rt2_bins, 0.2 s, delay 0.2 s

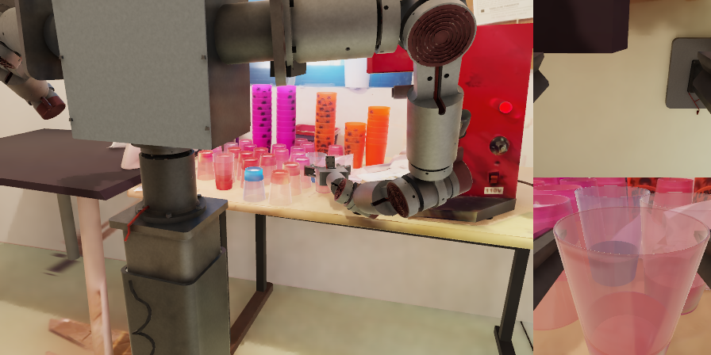R 595 -159 81, 93 34 -11, 34 -94 0, 71. L 308 471 184, -3 1 -100, 0 -100 -1, 82. Camera -682 -428 456, 89 33 -30, 34 -94 -1

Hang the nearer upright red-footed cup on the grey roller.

0 126 127 132 128 128 128 55 128 128 128 128 128 128 2
